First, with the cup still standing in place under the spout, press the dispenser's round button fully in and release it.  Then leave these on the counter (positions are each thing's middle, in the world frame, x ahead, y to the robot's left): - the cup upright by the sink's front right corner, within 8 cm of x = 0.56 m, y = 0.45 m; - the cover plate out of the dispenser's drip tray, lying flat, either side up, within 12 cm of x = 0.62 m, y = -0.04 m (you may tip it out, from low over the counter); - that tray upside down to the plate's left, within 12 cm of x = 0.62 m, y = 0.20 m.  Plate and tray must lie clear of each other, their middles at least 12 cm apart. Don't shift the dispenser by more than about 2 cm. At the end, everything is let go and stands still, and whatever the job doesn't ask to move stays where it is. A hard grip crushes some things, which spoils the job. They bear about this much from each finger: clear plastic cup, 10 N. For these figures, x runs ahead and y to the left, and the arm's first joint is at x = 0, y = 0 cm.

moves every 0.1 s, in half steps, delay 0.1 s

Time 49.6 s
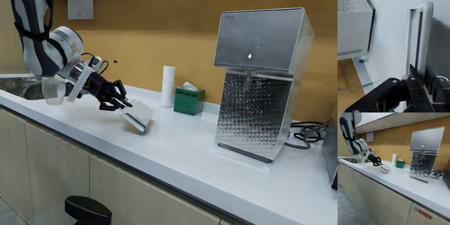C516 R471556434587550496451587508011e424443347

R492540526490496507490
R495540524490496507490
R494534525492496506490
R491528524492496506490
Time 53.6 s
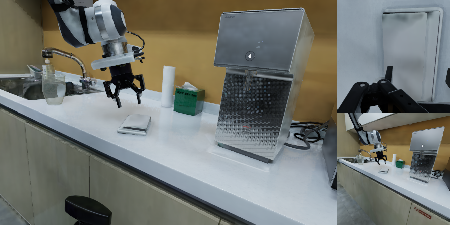C516 R471555437522597500403522507075e433442331

R510494497499498526500
R511494494497498522508
R507494492497498522508
R507492492497500525507
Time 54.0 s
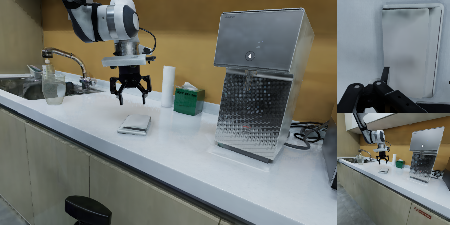C516 R473555437511599502401511506083e438445330

R510490490495500526500
R510490490495500524500
R506492491495498516500
R498494491496498511500
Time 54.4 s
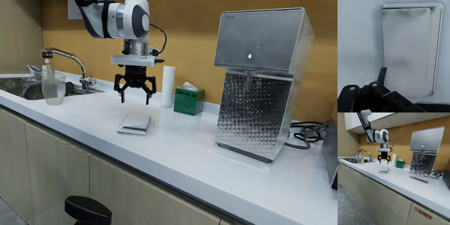C516 R475554437502600502400501507083e441447329

R494494489495498506500
R493494488495498504500
R493492485494498502500
R498494487
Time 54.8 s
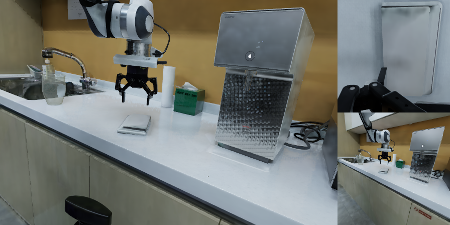C516 R474554437499600501400499506083e443449328

R501496492
R504500495
hold
hold
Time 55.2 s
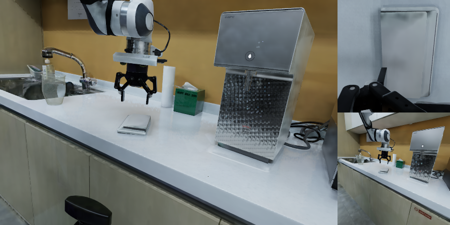C516 R474554436498600500400498506083e443449328

hold
hold
hold
hold
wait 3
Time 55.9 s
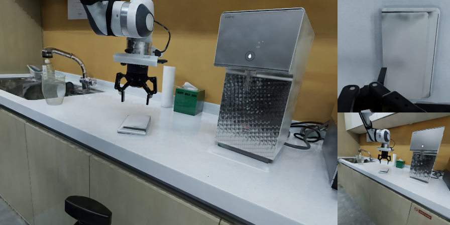C516 R475554436499600500400499505083e444450328

hold
R508528501500500507500
R517556502501498512500
R520558503501498512500
R524574505501498514500
R524584512502498516500
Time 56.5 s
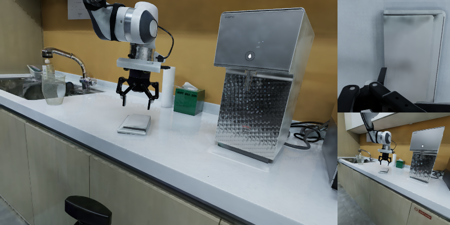C516 R477561434493600499400493505083e448454328

R518580514503498510500
R512574516503498508500
R501554517502498496500
R495536516503498488500
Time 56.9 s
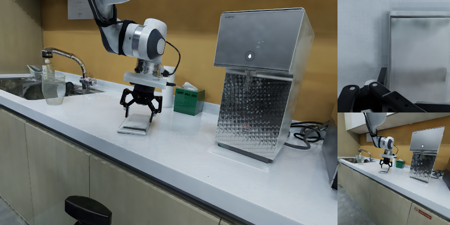C516 R478571435489599499401489503083e452459330

R495522514501500479500
R496514508501502474500
R497510500500504480460
R501502492499504483460
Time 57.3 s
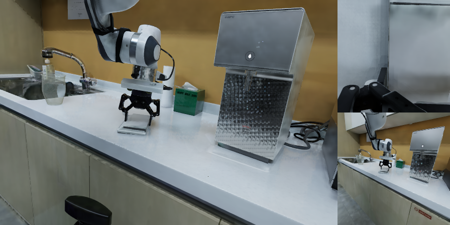C516 R477573438495600500400495502081e452460332

R502506486499504488460
R501512484500504493460
R501514484500504493460
R501514484500504493460
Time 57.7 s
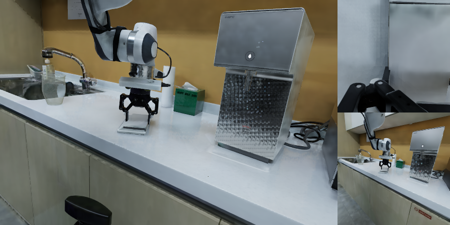C516 R477572438498600501400498502074e450458333

R501514484498504494490
R501514484498504494490
R501514484498504497490
R501514484
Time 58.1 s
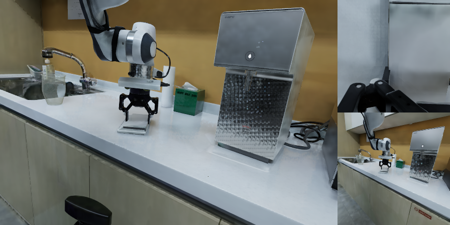C516 R478572438499600501400499502074e450457333

R501492484
R501470484
R501448484
R499426486
R496434485
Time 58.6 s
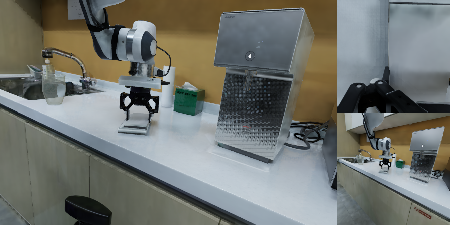C516 R479568438500600501400500504074e448455332

R492450486
R489470486
R489484486
R488490487
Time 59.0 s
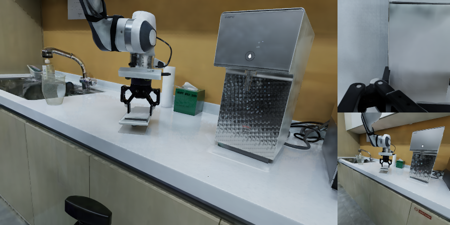C516 R479564438502600501400502504074e446453332

R490488487
R492488489
R496488491
R496492495
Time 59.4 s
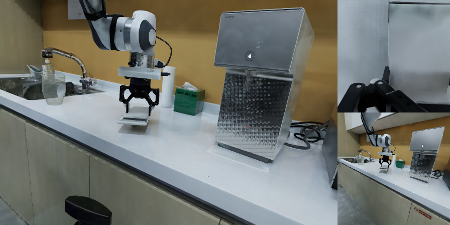C516 R478563437500600500400500504074e445452331

R499496498
hold
hold
hold
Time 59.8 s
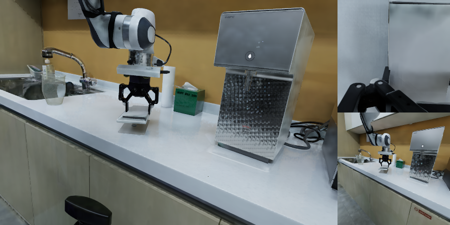C516 R477562436500600500400500504074e444451332

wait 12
R476502521
R452500536
R430500553
R441498548
R440498550
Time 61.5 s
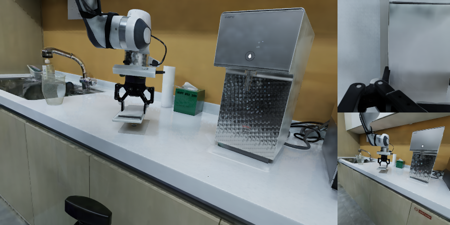C516 R469563442499600500400499501074e443451335

R440498550
R435498557500506497490
R453500544500506497490
R450502546500506497490
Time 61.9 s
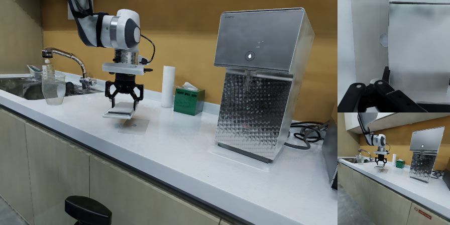C516 R459562448500600500400500501074e441451339

R446502548500506497490
R438502557499506498490
R452502546499506498490
R448502547499506498490
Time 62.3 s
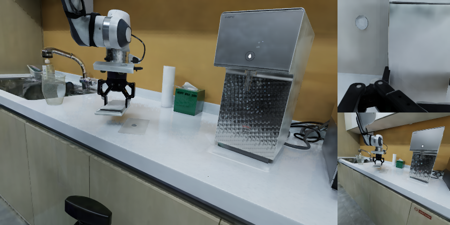C516 R451562454500600501400500501074e439452344

R445502550499508498490
R436502554499508498490
R429512559499506498490
R426522559496506498490
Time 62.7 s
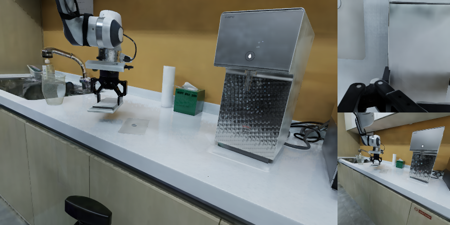C516 R440563462500600501400500501074e436454350

R445522547496506498490
R461538537498506497490
R473550531499506498490
R487558522498506497490
